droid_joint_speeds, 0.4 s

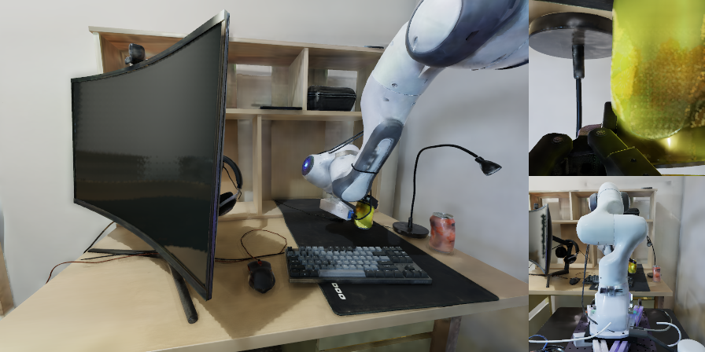R joints 8 49 -5 -88 -74 121 130, 738 -135 118, 24 -84 -48, 96 27 1, 63. Camera 20 398 367, 97 -16 -18, -17 -99 1

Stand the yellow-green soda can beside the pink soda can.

[0.00, 0.00, 0.00, 0.00, 0.00, 0.00, 0.00, 0.29]
